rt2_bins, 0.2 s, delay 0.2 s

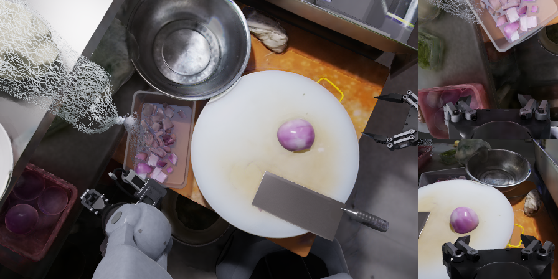R 422 -201 169, 51 61 -61, 78 -63 1, 90. L 389 442 153, 24 39 -89, -75 -50 -43, 83. Camera 337 207 1012, 15 -4 -99, -27 -96 0

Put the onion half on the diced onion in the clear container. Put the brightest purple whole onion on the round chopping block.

0 128 142 126 120 134 143 0 129 151 123 134 136 115 18
